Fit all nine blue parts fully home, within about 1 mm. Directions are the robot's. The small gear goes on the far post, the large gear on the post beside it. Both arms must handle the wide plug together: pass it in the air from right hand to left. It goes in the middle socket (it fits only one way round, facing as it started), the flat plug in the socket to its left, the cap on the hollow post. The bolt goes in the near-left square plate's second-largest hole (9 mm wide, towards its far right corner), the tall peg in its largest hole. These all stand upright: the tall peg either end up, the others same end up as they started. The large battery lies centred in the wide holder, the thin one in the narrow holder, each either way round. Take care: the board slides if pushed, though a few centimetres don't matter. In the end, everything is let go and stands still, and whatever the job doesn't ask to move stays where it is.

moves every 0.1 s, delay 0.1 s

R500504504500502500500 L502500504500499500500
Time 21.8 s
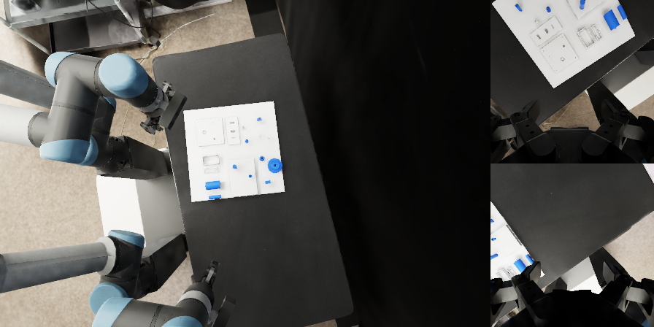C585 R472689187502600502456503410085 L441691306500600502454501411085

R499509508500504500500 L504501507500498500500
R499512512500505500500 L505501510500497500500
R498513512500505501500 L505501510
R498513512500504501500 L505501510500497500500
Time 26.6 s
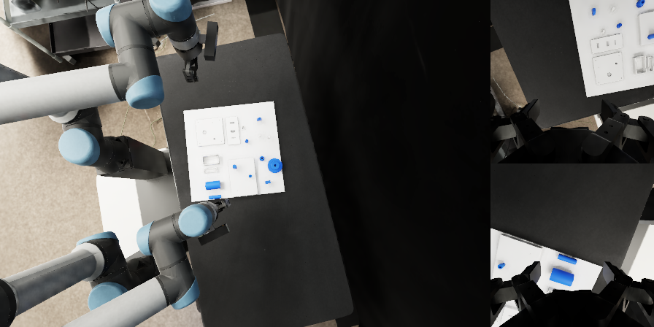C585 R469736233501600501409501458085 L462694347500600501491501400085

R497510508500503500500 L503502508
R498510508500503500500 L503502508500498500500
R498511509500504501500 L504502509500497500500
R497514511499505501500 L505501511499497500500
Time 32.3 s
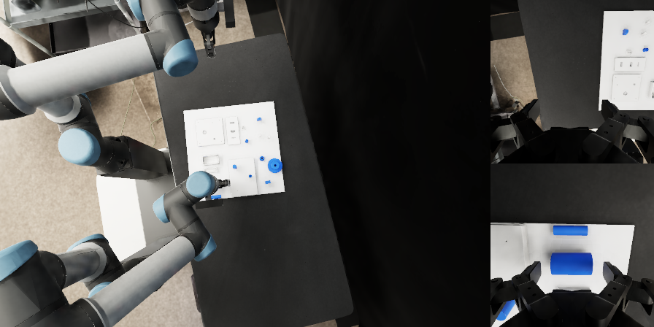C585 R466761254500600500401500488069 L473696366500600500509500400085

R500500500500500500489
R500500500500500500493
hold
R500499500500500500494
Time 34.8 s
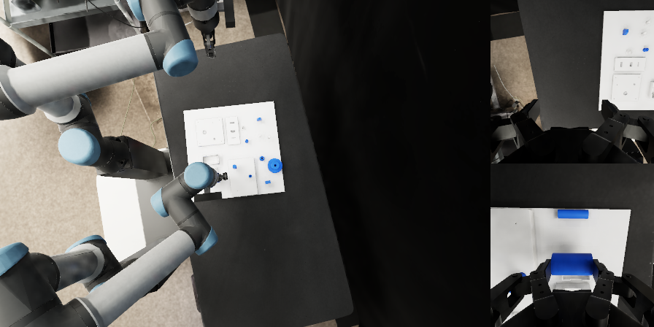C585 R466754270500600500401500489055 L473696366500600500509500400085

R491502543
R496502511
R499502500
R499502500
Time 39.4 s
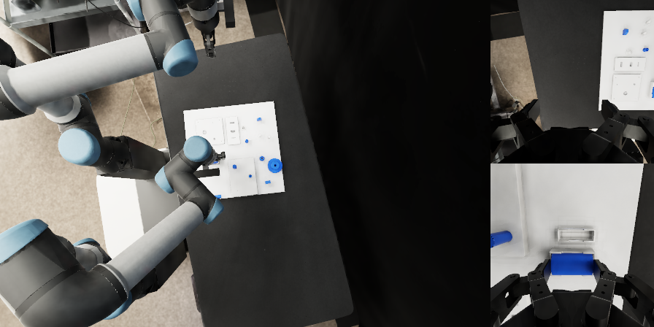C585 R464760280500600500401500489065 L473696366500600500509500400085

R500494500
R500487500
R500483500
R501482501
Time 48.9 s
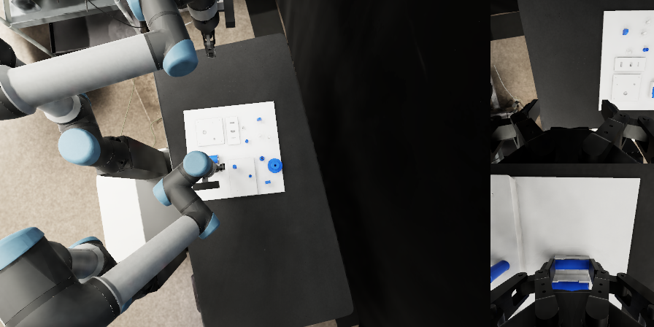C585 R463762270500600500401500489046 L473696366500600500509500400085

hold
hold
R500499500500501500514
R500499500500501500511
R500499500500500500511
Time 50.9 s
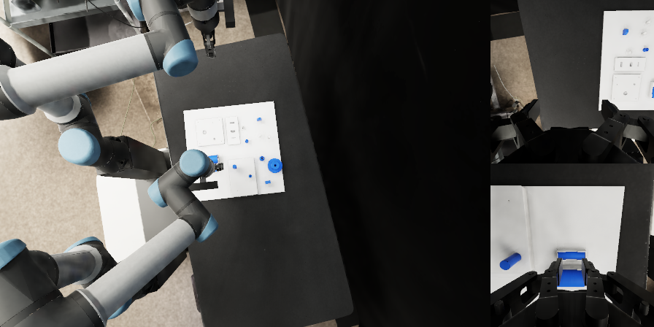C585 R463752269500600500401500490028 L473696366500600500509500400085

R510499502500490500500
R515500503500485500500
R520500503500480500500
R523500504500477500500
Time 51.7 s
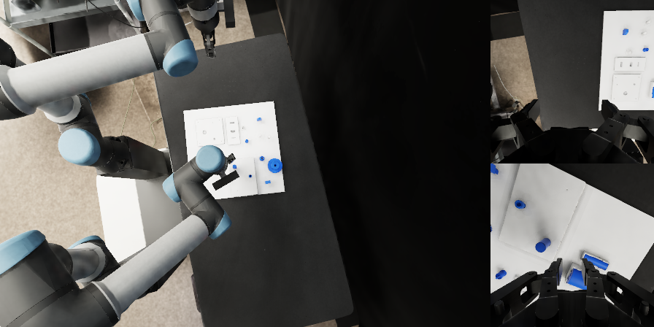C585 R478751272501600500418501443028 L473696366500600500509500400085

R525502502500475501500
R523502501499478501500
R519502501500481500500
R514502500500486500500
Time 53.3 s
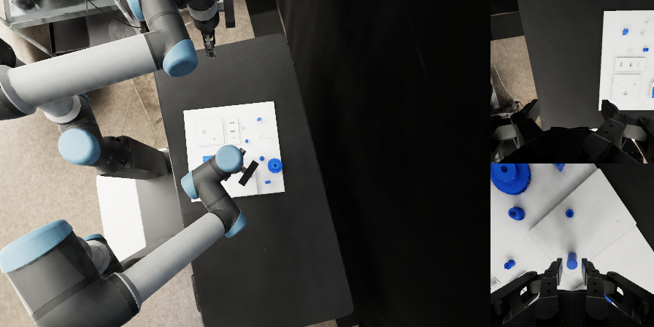C585 R488756273501600501444501417028 L473696366500600500509500400085

R500506500
hold
hold
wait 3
R500501500500500501472
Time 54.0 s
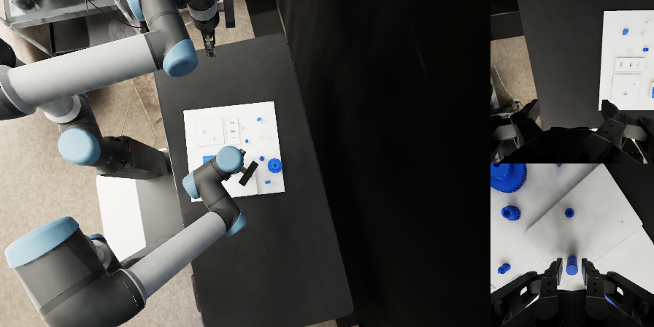C585 R488758273500600500444501417028 L473696366500600500509500400085

R500501500500500501472
R500500500500500500473
R500500500500500500485
R500500500500500500485
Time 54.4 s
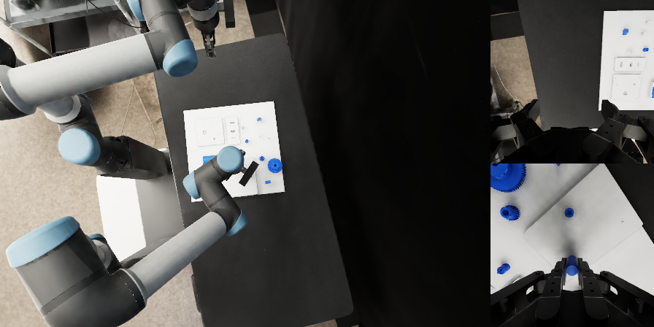C585 R488758273500600500444500417015 L473696366500600500509500400085

R500500500500500500485
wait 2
R500496500
R500492500
R500485500
R500481500
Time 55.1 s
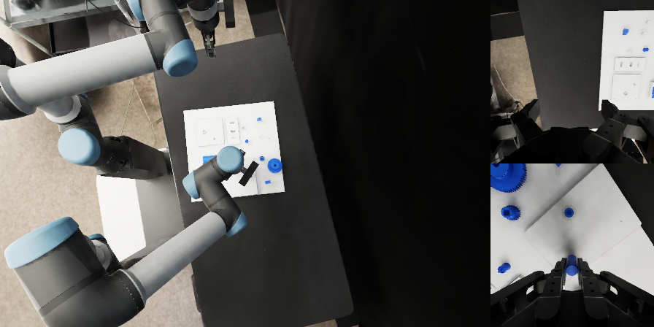C585 R488756273500600500444500417015 L473696366500600500509500400085

R501485501
R501491501
R501496501
R501497501
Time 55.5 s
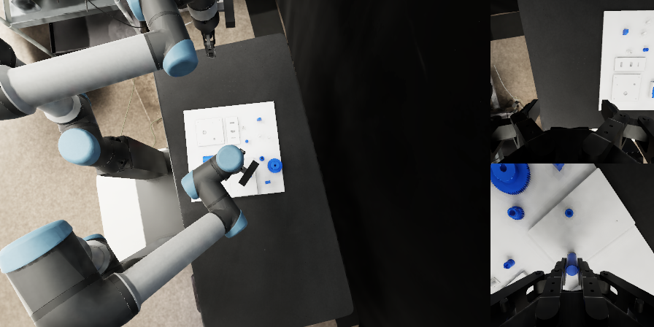C585 R488753273500600500444500417015 L473696366500600500509500400085

R501497501
R501497501
R500498500
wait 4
R493500512500494500490
R473501541500479500490
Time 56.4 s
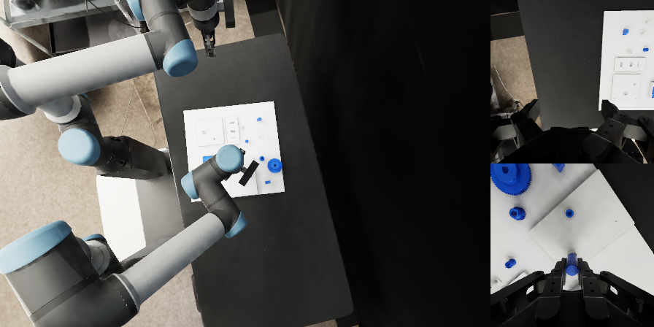C585 R488752273500600501445500416015 L473696366500600500509500400085

R446504574500462500490
R424507592500451500490
R419508586499452500490
R437507559499465500490
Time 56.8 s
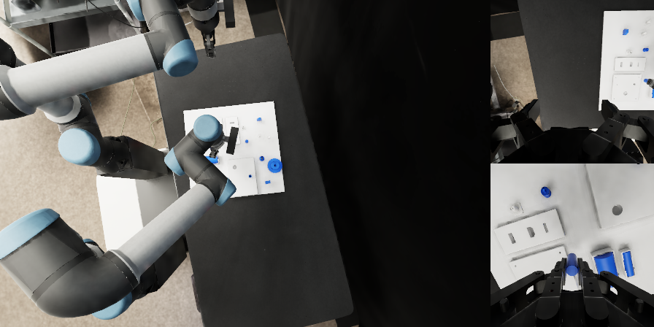C585 R465753303500600501496501400015 L473696366500600500509500400085

R468505527499483500490
R491504506500496501490
R500503500
R500503499
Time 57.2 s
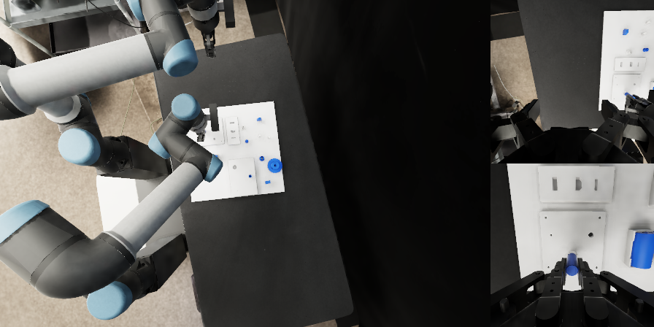C585 R457754310500600501510501401015 L473696366500600500509500400085

R500503499
R500503499
R500503499
hold
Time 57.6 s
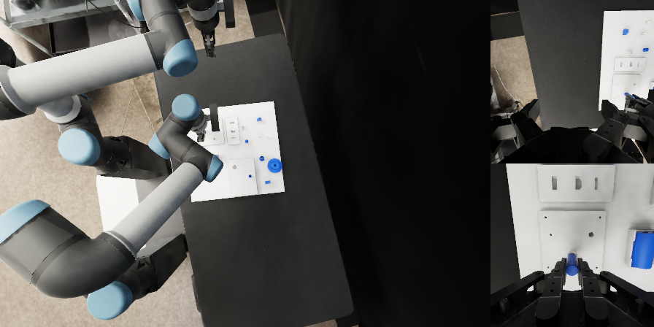C585 R457754310500600500510500401015 L473696366500600500509500400085

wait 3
R500501500
R500502500
R500503500
R500503500
R500502500
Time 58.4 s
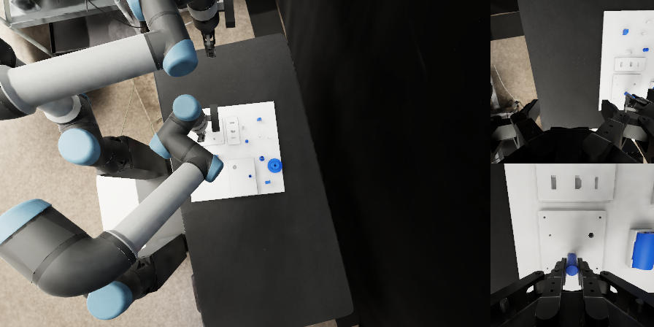C585 R457755310500600500510500401015 L473696366500600500509500400085

R500502500
hold
R500502500
hold
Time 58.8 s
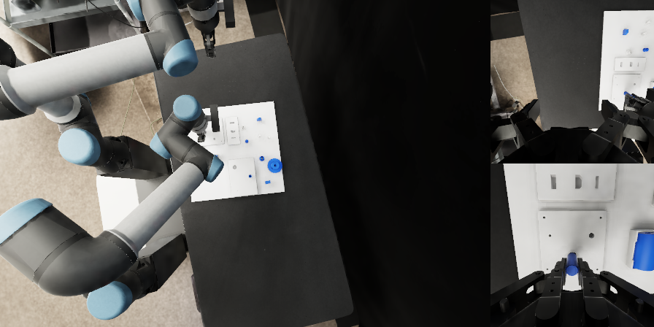C585 R457756310500600500510500401015 L473696366500600500509500400085

hold
R500501499
hold
R500502500
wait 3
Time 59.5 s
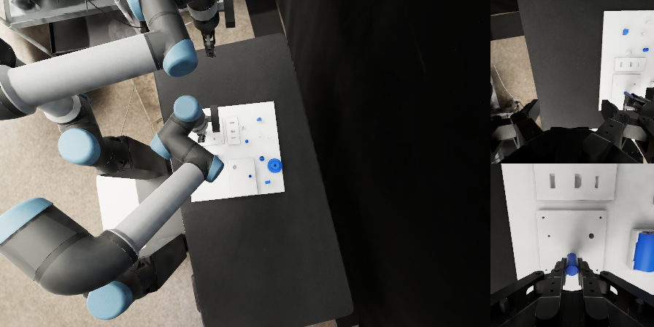C585 R457757309499600500510500401015 L473696366500600500509500400085

R500501500
R500502500
R500503500
R500503500
R500503500
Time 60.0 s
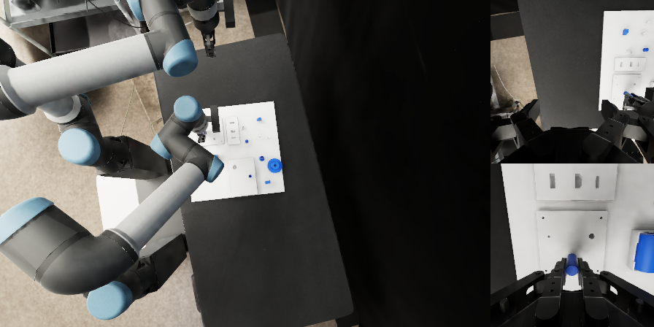C585 R457757309500600500510501401015 L473696366500600500509500400085

R500503500
R500502500
R500500500
hold
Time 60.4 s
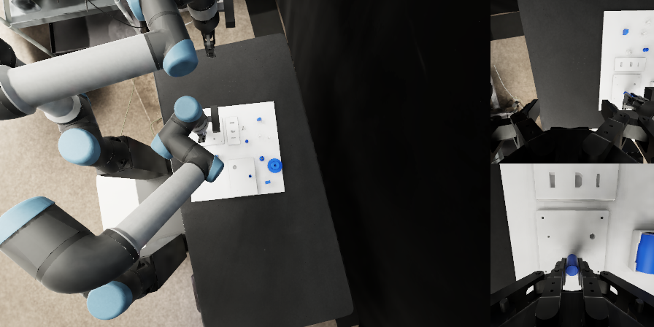C585 R457758309499600500510500401015 L473696366500600500509500400085

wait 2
R500500500500500500514
R500500500500500500508
R500499500500500500508
hold
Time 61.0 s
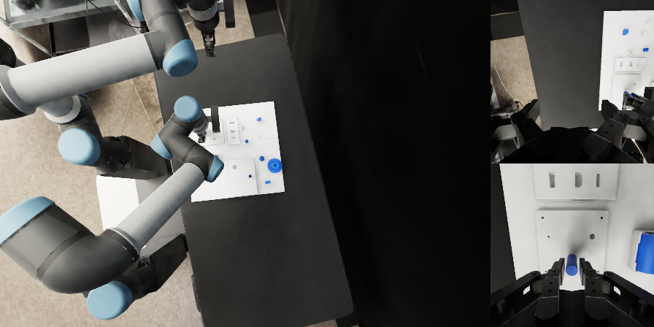C585 R457758309499600500510500401024 L473696366500600500509500400085

R500487500
R500475500
R500472500
R501478501
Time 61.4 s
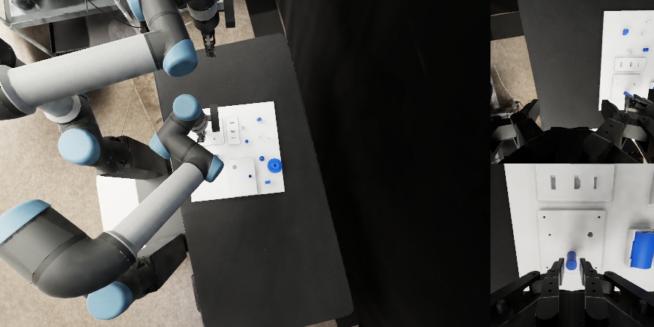C585 R457752309499600500510500401023 L473696366500600500509500400085

R501488501
R501493501
R500497501
R500497501
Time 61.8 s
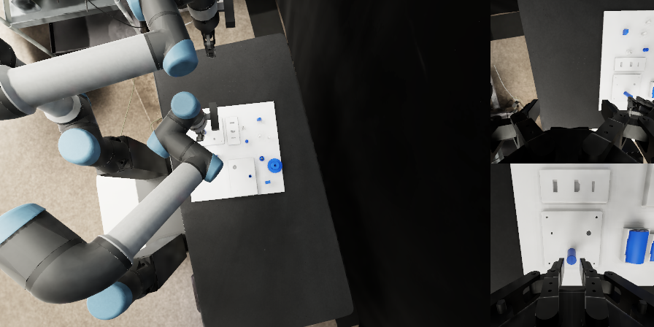C585 R457750309499600500510500401023 L473696366500600500509500400085

R501497500
hold
hold
hold
hold
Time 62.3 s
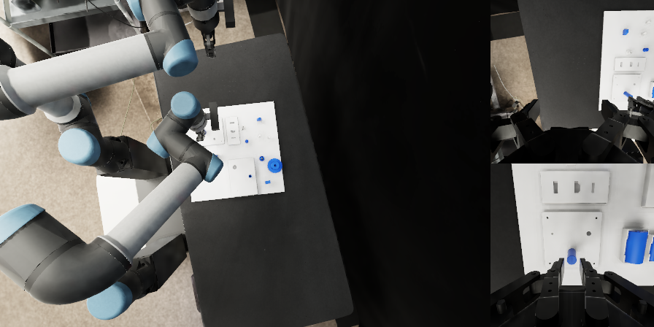C585 R457749309499600500510500401023 L473696366500600500509500400085

R512502492
R544506470
R583512439
R606516411
R604517396
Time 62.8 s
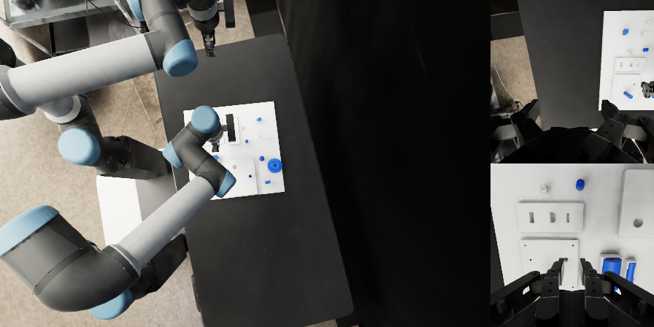C585 R481752291499600500510500401023 L473696366500600500509500400085

R584515401
R553511429
R523505467
R505502491
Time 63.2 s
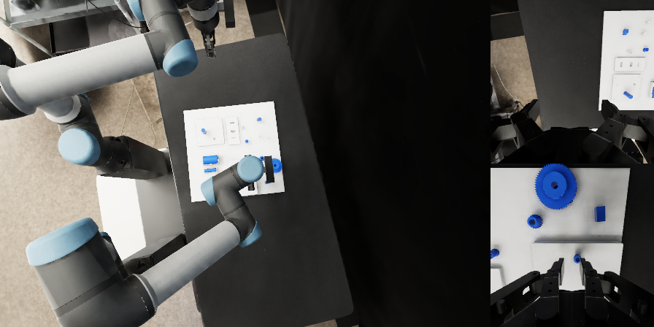C585 R504756264499600500510501401023 L473696366500600500509500400085

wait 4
R500504500
R500512500
R499516500
R499512500
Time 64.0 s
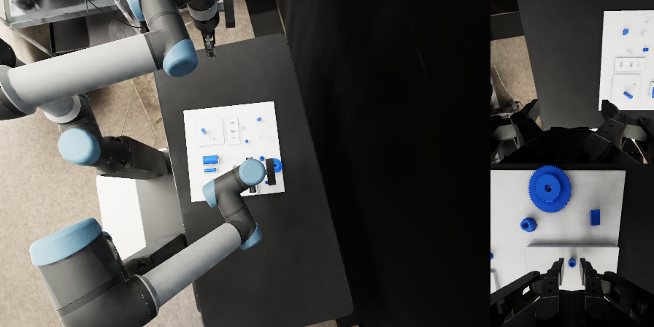C585 R504759264500600501510501401023 L473696366500600500509500400085

R499506500
R499503500
R499503500
R499503500
R499503500
R499502500
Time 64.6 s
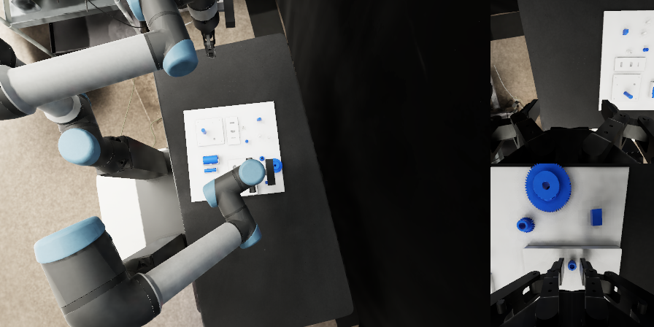C585 R504760263500600501510501401023 L473696366500600500509500400085

hold
hold
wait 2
R500501500500500500477
R500501500500500500477
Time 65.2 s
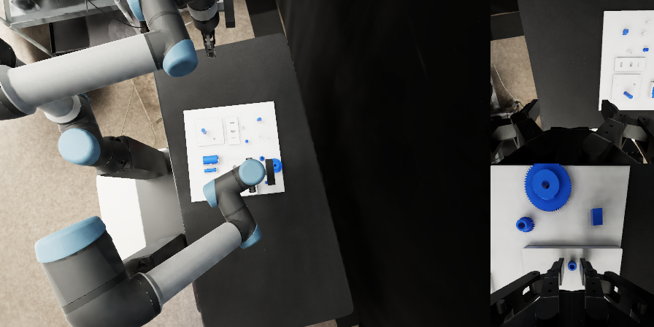C585 R504760264500600500510501401022 L473696366500600500509500400085

R500501500500500500478
R499499499500500500489
R500499500500500500489
R500500500500500500489
R500500500
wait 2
R500495500
R500491500
R500480500
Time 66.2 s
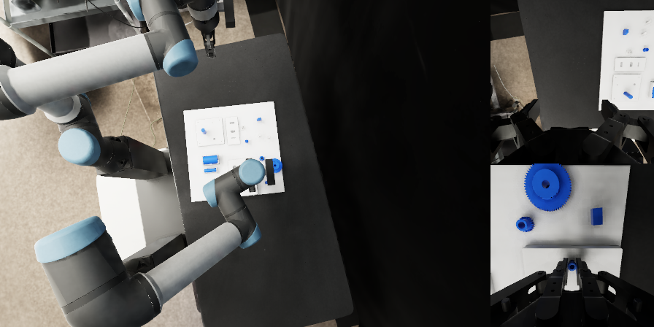C585 R504760263499600500510500401011 L473696366500600500509500400085

R500470500
R501475500
R502487501
R502496501
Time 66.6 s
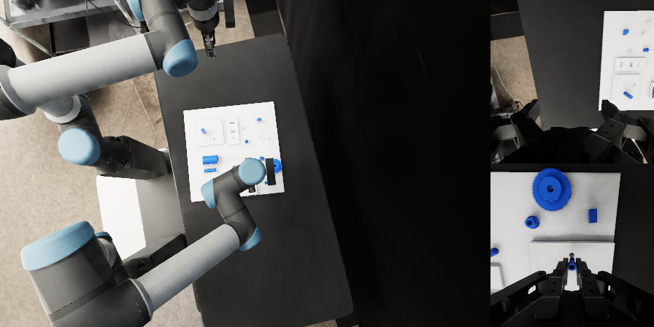C585 R503753263499600500510500401011 L473696366500600500509500400085

R502497501
R502497501
R502497501
R501498500
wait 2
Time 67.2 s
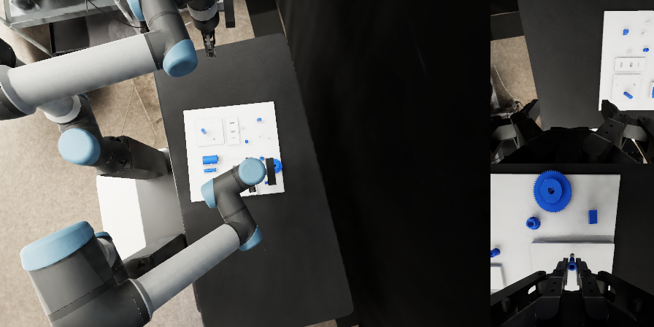C585 R504752263500600500510500401011 L473696366500600500509500400085

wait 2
R492501513
R468504544
R436509580
R410513599
R406514591
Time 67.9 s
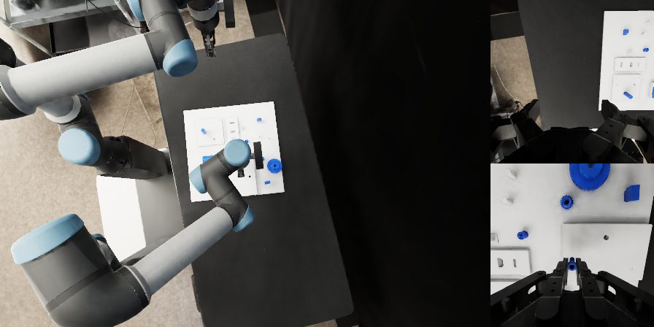C585 R485754287500600501510501401011 L473696366500600500509500400085

R428511562
R464507528
R490504507
R499503501
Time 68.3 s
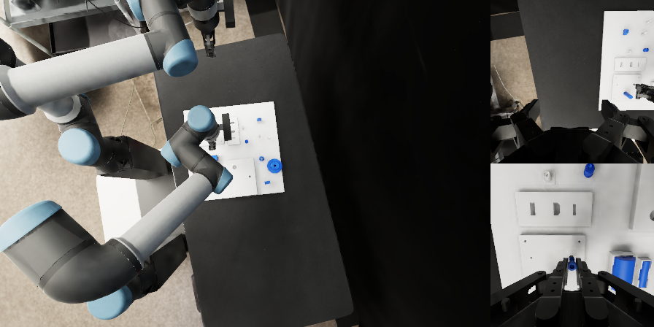C585 R467756302500600501510501401011 L473696366500600500509500400085

R499503500
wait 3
R500502500
R499502500
R499502500
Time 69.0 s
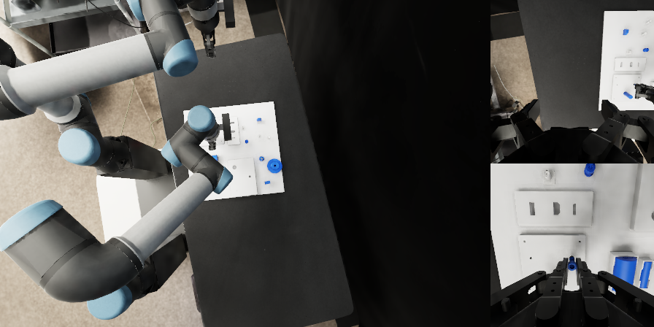C585 R467757302500600500510501401011 L473696366500600500509500400085

R499502500
R500502500
R500503500
R499502500
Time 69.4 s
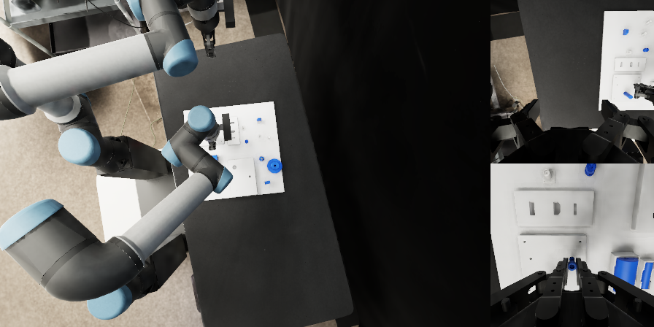C585 R467758302500600500510501401011 L473696366500600500509500400085

R499502500
hold
R500502499
R499502499
R499502499
R499502499
R500502499
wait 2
R500502499
R500503499
R500504499
R500500500
hold
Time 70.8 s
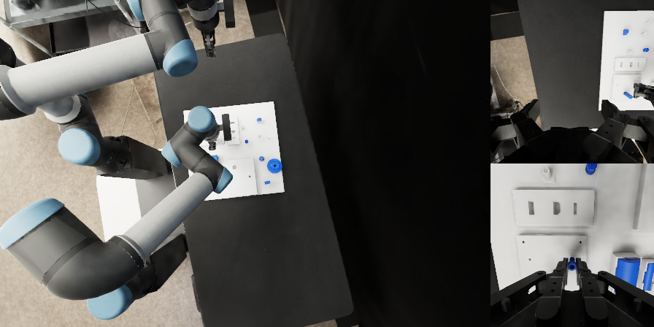C585 R467759302500600501510501401011 L473696366500600500509500400085

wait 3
R500500500
hold
R500501500
hold
hold
R500501500
hold
R500502500
hold
hold
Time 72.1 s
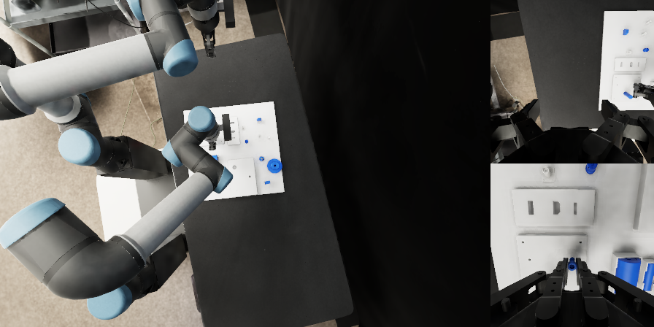C585 R467759302500600500510500401011 L473696366500600500509500400085

R500502500
R500503500
R500503500
R500502500
R500502500
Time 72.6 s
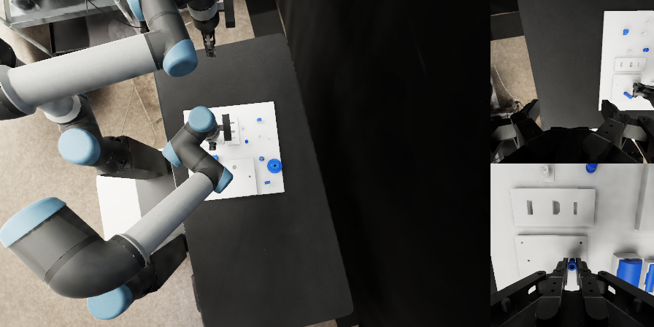C585 R467760302500600500510501401011 L473696366500600500509500400085

R500502500
hold
hold
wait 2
R500500500500500500514
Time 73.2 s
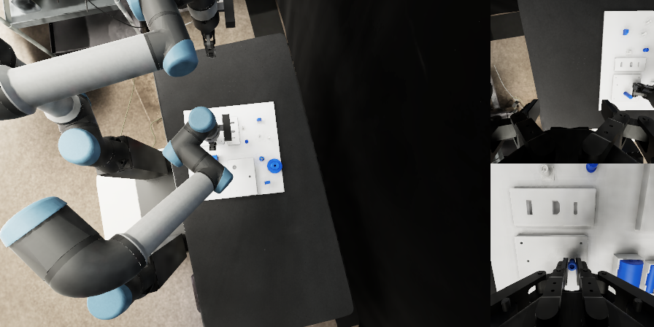C585 R467761303500600500510501401011 L473696366500600500509500400085

R500500500500500500508
R500500500500500500508
hold
R500493500
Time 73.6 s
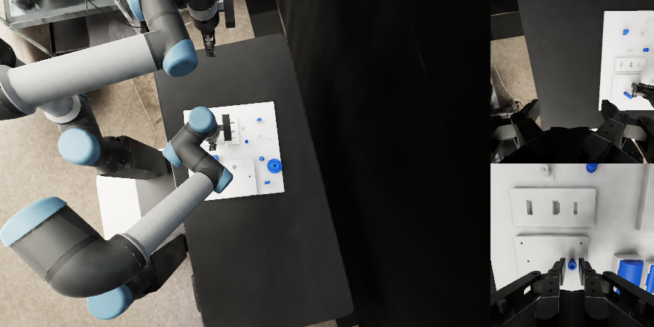C585 R467761303500600501510501401019 L473696366500600500509500400085

R500486500
R500482500
R501481500
R501487501
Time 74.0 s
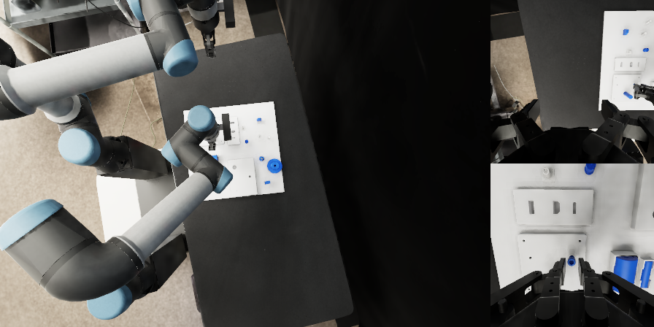C585 R467757302499600500510500401019 L473696366500600500509500400085

R501491501
R501496501
R501496501
R501496501
R501496501
R501497501
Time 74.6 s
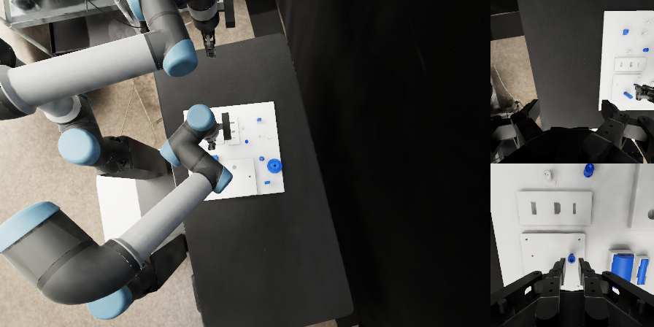C585 R467755302499600500510500401019 L473696366500600500509500400085

hold
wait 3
R505500503
R520500512
R540500523
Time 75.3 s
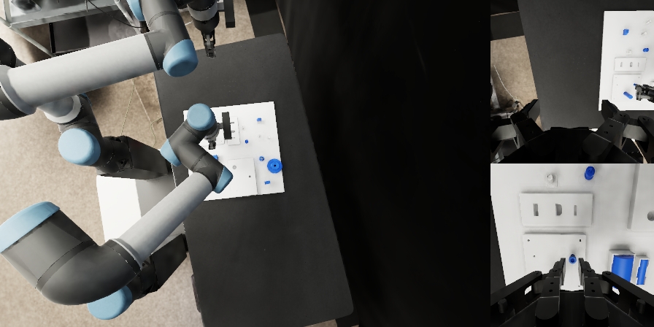C585 R469754304500600501510501401019 L473696366500600500509500400085

R559502531
R570504534500499500500
R575508532
R573509528499498500500
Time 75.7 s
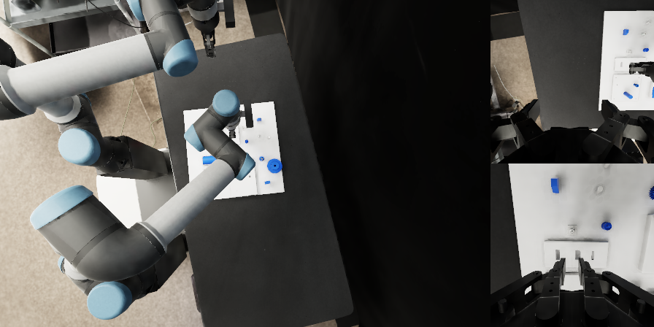C585 R493754316500600501511501401019 L473696366500600500509500400085

R564511520
R551511514
R533510507
R515508502
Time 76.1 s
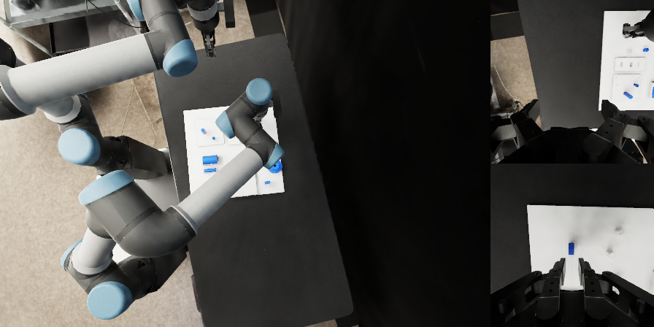C585 R513756322501600501512501401019 L473696366500600500509500400085

R503506499
R499505499
R499505499
R499505499
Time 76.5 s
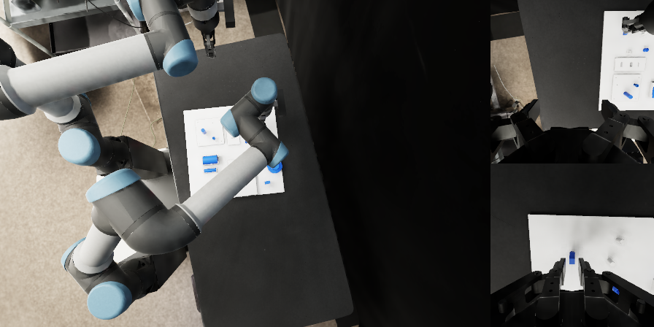C585 R514756322500600500512500401019 L473696366500600500509500400085

R500503499
R500502499
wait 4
R500506500
R500515501
